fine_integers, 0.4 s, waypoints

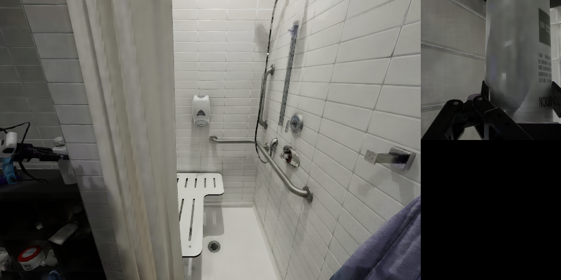R 599 410 611, 81 -39 -44, 44 90 1, 68. Camera 14 -365 948, 93 16 -34, 17 -99 1
59883,40968,61119,4600,19805,-2741,6813

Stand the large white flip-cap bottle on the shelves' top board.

61194,41700,59502,4345,19691,-2720,2837
